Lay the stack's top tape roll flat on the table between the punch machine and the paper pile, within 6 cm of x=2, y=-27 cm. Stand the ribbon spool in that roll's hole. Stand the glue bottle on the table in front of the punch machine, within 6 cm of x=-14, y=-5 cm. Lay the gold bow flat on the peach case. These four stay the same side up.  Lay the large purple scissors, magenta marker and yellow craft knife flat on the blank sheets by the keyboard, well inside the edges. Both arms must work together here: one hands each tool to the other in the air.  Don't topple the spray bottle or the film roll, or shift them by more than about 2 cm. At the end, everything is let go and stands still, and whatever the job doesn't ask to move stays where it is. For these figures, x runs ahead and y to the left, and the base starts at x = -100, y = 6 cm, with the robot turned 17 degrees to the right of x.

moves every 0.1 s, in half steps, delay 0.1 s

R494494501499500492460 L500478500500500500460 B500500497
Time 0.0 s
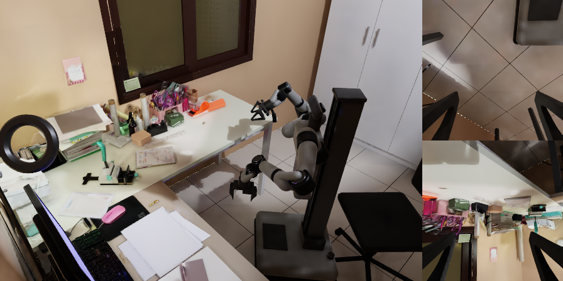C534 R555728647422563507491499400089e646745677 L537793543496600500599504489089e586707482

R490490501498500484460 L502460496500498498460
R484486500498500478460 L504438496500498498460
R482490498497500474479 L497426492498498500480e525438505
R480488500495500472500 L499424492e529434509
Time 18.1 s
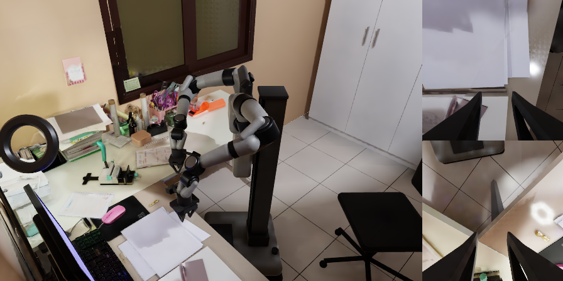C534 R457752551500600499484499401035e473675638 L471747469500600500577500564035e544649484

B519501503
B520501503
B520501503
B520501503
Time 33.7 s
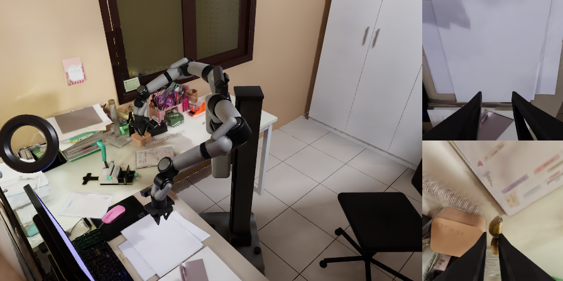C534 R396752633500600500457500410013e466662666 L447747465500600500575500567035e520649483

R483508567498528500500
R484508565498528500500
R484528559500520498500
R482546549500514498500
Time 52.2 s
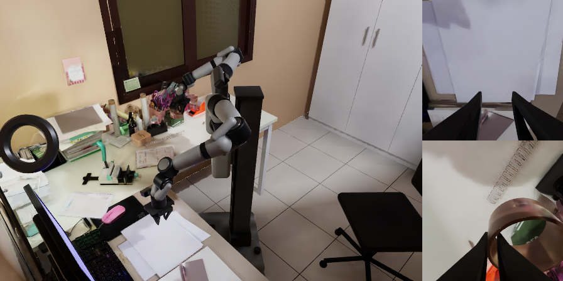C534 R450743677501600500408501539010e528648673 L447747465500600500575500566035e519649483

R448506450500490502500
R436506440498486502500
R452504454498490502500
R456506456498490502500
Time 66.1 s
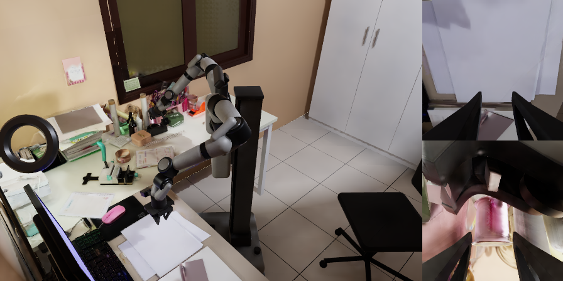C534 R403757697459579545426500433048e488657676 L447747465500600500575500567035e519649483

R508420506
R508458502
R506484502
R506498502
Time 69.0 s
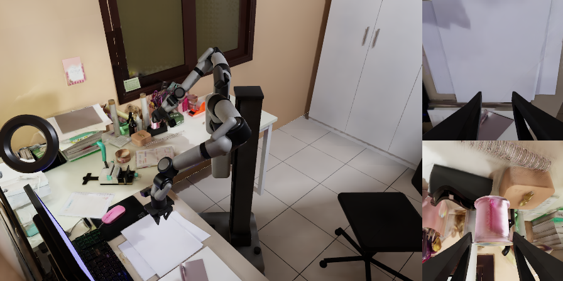C534 R413744660449579534444500417048e501649674 L447747465500600500575500566035e519649483

R452504432500484502500
R468502455500490502500
R465504461500492500500
R456506456500492500500
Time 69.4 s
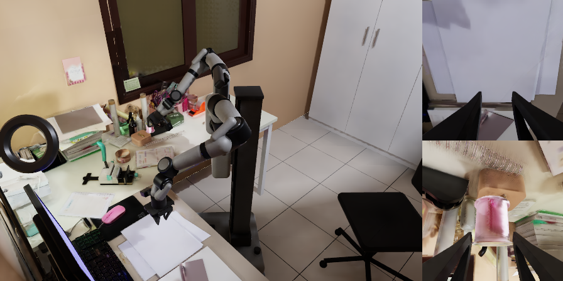C534 R407745649446579529452500412048e493650673 L447747465500600500575500566035e519649483

R444504442500488502500
R466506457500492500500
R467510463502494500500
R456508456502492500500
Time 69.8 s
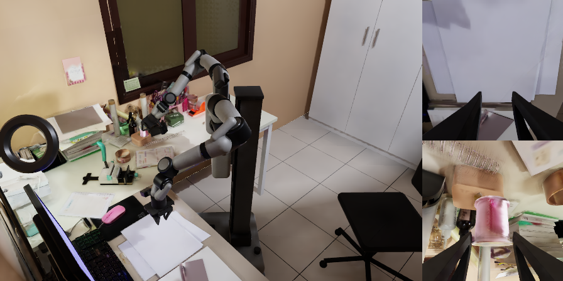C534 R399746640445579526457500410048e483652671 L447747465500600500575500566035e519649483

R442506440500488502500
R462504455498492500500
R469510459500492498500
R462510453500490498500
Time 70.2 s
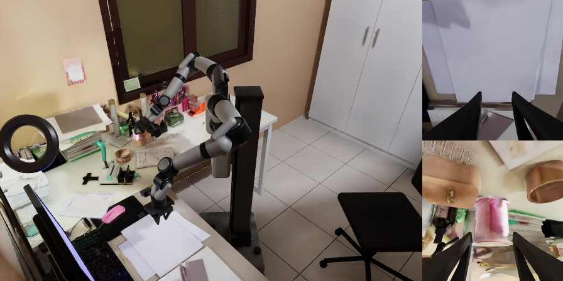C534 R391746631443578523462500407048e475655668 L447747465500600500575500567035e519649483

R446508440500488500500
R466506453500490500500
R470510457500490500500
R466508457500490500500
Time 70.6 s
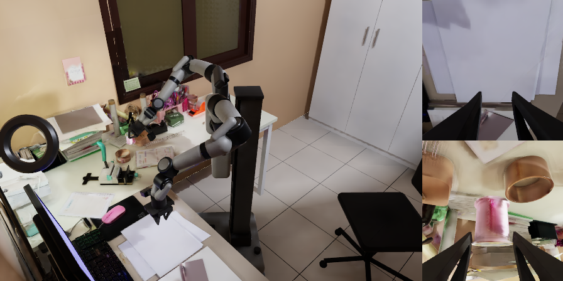C534 R383747622441578520468500405048e467657664 L447747465500600500575500567035e519649483

R460506454500492500500
R468504455500492500500
R475506467500494500500
R481506477500494500500
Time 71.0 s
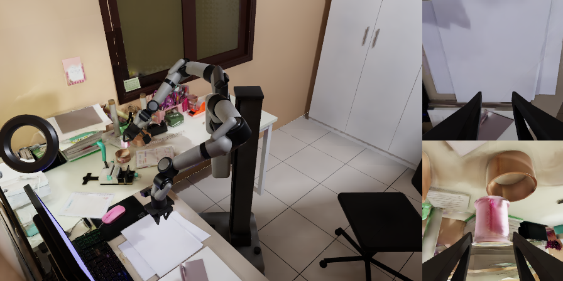C534 R377748615440578517473500404048e462660660 L447747465500600500575500567035e519649483

R485504481
R485502483
R487502483500496500500
R487502483
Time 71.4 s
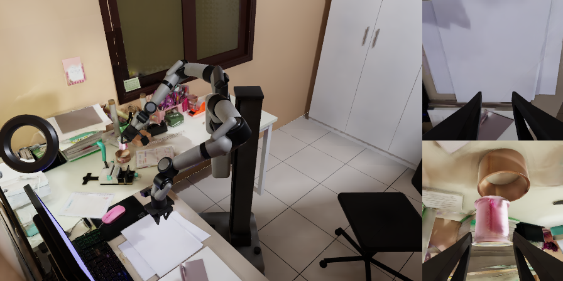C534 R375749613441579516474500403048e459661658 L447747465500600500575500567035e519649483

R487500483
R487500483498496502500
R489500486
R492502494
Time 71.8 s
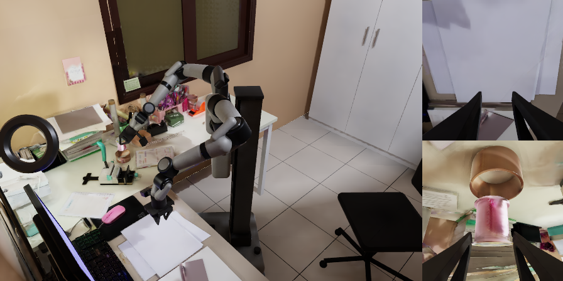C534 R373749610440579515475500403048e458662657 L447747465500600500575500567035e519649483

R494500494
R494498494
R494498494
R494498494
R496498496
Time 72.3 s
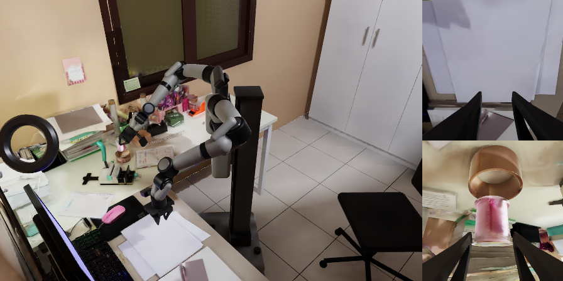C534 R372750610440579515476500403048e457663657 L447747465500600500575500567035e519649483

hold
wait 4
R502518496
R502536494
R504556494
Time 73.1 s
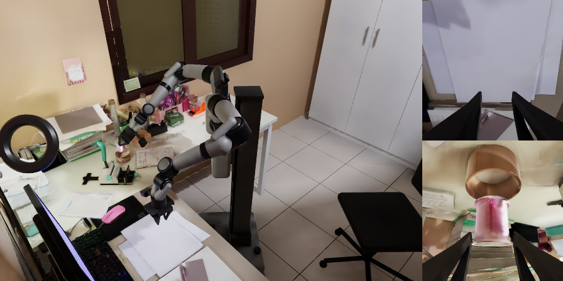C534 R372751609440578514477500403048e457664656 L447747465500600500575500567035e519649483

R504562498
R504558502
R506552502
R502534502
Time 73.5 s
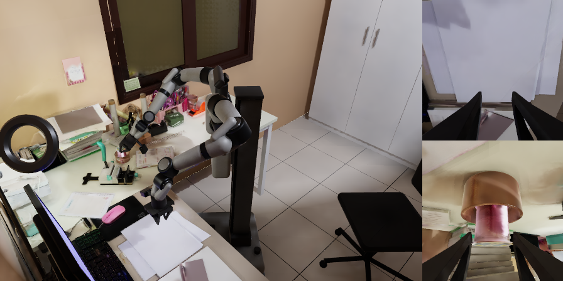C534 R372762609440579514477500403048e454670654 L447747465500600500575500567035e519649483

R500524500
R502512502
R502504502
R500498502500502500514
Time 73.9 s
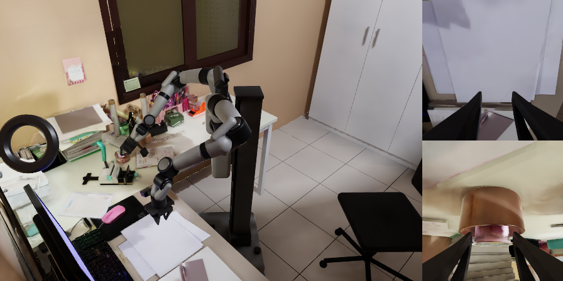C534 R372766608440579514477500403048e453673654 L447747465500600500575500567035e519649483

R500498502500502500514
R500500502500502500510
hold
hold
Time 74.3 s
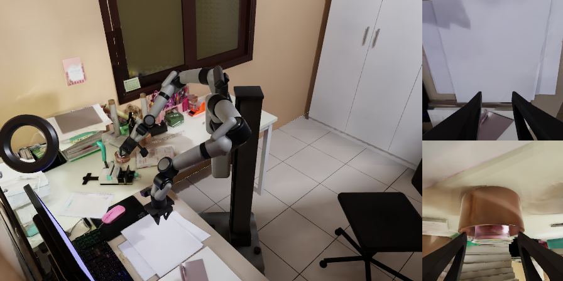C534 R372766608440579514477499403060e453673654 L447747465500600500575500567035e519649483

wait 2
R504486500
R508472500
R514448499
R514424499
R512432504
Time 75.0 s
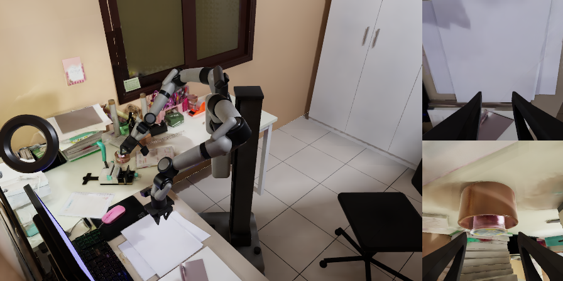C534 R374761607440579513477499403060e454670654 L447747465500600500575500567035e519649483

R510450504
R508476504
R506490502
R504494502
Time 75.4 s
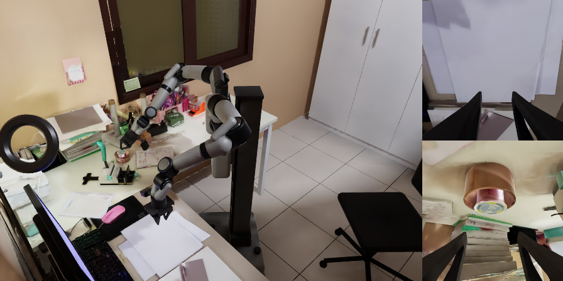C534 R375754607439578514476499403060e456665656 L447747465500600500575500567035e519649483

R504494502
R506496502
R502496502
R502496500
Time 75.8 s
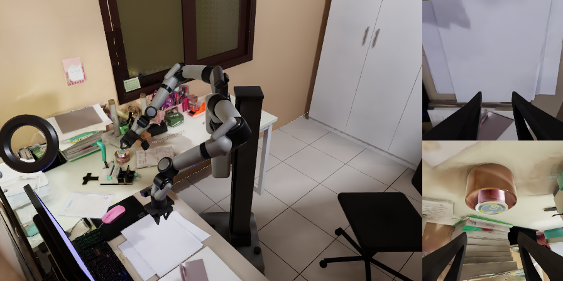C534 R375753607440579514476499403060e457665656 L447747465500600500575500567035e519649483

hold
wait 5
R511490518498500500495
R525482535496502500495
R532474555494504500490
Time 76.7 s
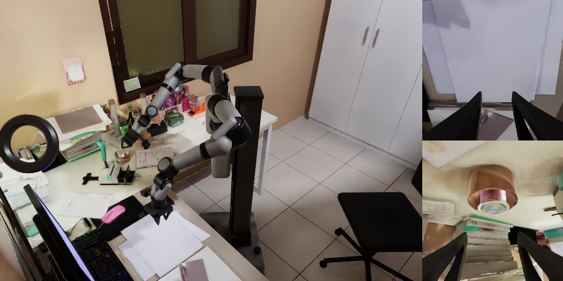C534 R377752609440579514476499403058e459663658 L447747465500600500575500567035e520649483

R536472561492504502490
R538468561490504502490
R524478543494502502490
R522478543494502500490
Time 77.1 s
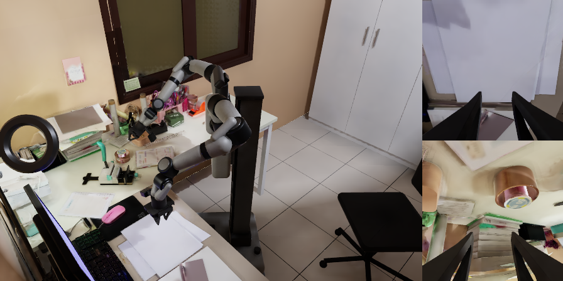C534 R384748620441580512474494404043e469657665 L447747465500600500575500567035e520649483

R530476547492502500492
R540472558490504500500
R524478547494504502500
R524478541494502502500
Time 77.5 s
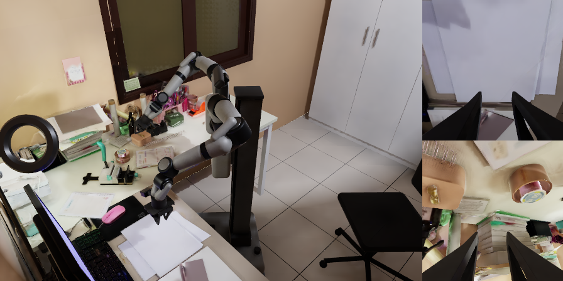C534 R390744630441580509472490405033e479653670 L447747465500600500575500567035e520649483

R532474543492502502500
R540470560490504502500
R524476547494504502500
R524478541494502500500
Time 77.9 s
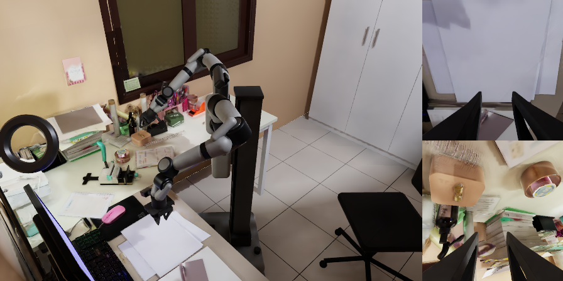C534 R397739639441581507470485406033e490650673 L447747465500600500575500567035e520649483

R532476543492500500500
R540470560490504502500
R526478547494504502500
R524478541494502502500
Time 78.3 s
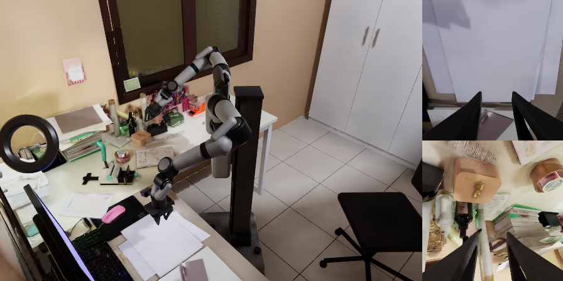C534 R403735648442581504468481407033e501648674 L447747465500600500575500567035e520649483

R530476545492502502500
R536472565492506502500
R524480547
R520480551496502502500
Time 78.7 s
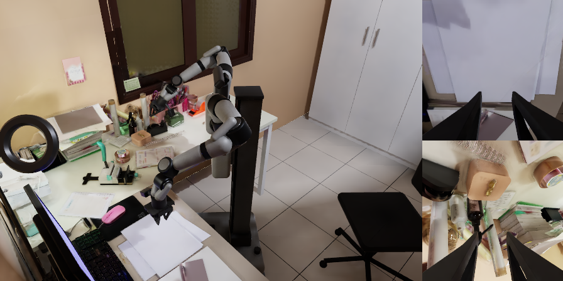C534 R409731656442581500466476409033e512648675 L447747465500600500575500567035e520649483

R526480559494502500500
R529474577494506502500
R518480555
R516480551498502502500
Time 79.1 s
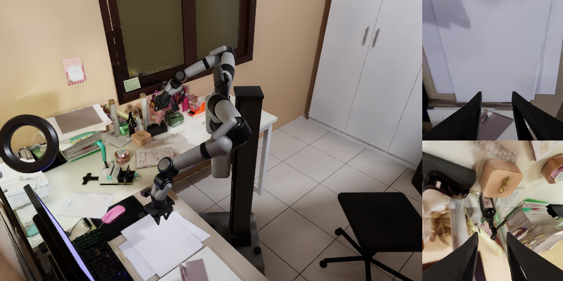C534 R415729666443582497464472411033e519648674 L447747465500600500575500567035e520649483

R518478561496500502500
R521474579494504504500
R516482559
R514484553498502502500
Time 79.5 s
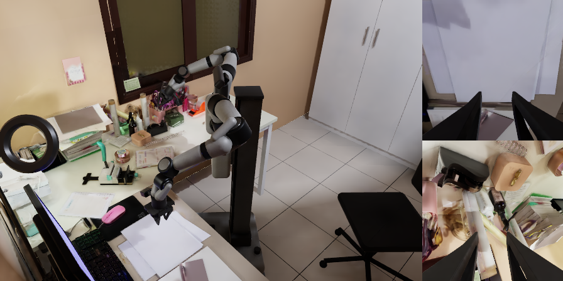C534 R419726677442582495463468413033e523648674 L447747465500600500575500567035e520649483

R514482563496502500500
R517480583496504502500
R514488557
R514496553496502498500
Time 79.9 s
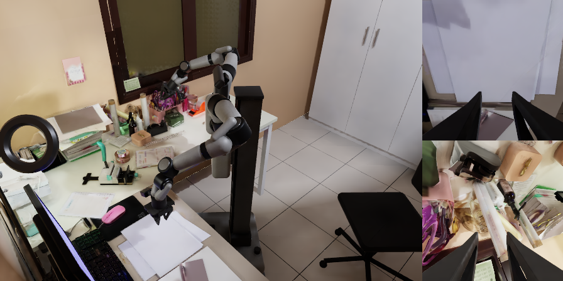C534 R421722688441581493462465414033e524648673 L447747465500600500575500567035e520649483

R514492565
R515490583498504500500
R508496548
R506496544496500498500
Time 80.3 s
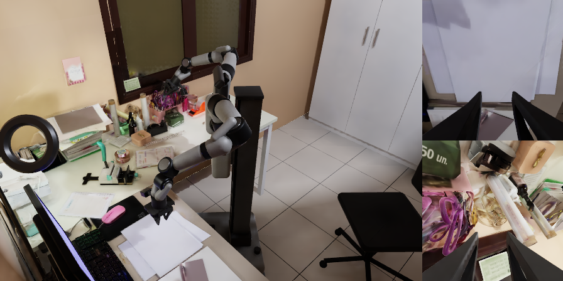C534 R425720700441580492460463416033e522648674 L447747465500600500575500567035e520649483

R506492550
R508492558498500500500
R506498542
R503500530498500498500
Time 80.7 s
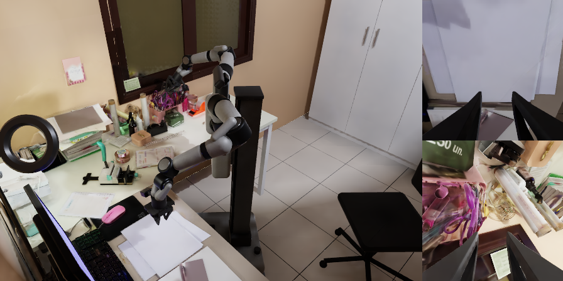C534 R427719710441580490459460418033e518648675 L447747465500600500575500567035e520649483

R501498526
R501498522498498500500
R501498518
R501500514
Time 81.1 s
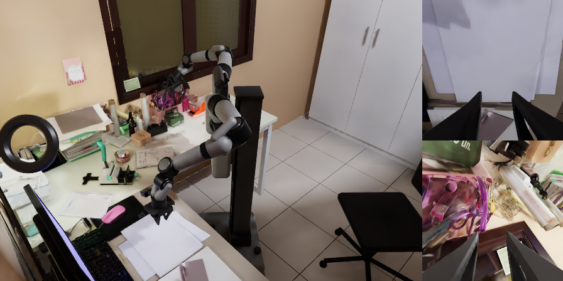C534 R428718715441580489459459418033e515648675 L447747465500600500575500567035e520649483

R501498514500500498500
R505502516
R513508517
R510506512
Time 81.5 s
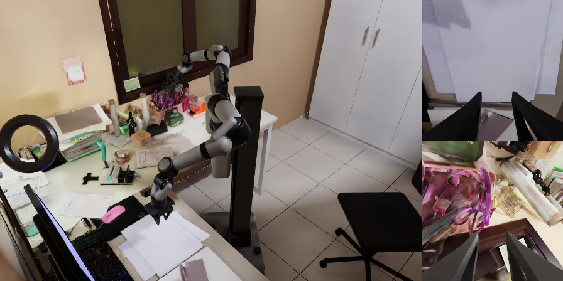C534 R427717717441580490459459419033e513648676 L448747465500600501574500567035e520649483

R506512506
R508518500e500524500 Le514522505
R506512500e500520500 L498496500e514518505
R502508504
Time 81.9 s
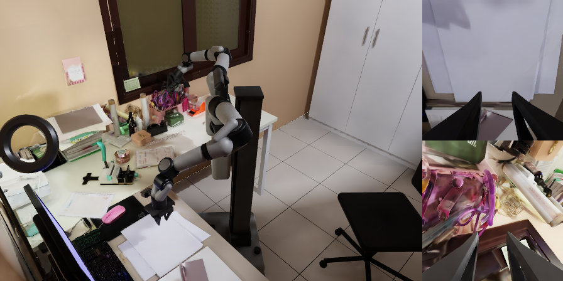C534 R428717718442581490458459419033e513650676 L447746465500600501574500567035e521651483

R504510502 L504502500
L504500500
hold
hold
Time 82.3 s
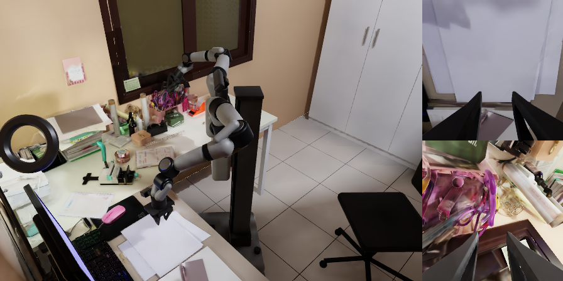C534 R428718718442581490458459419033e514651676 L447747465500600501574500567035e522652484

hold
hold
hold
hold
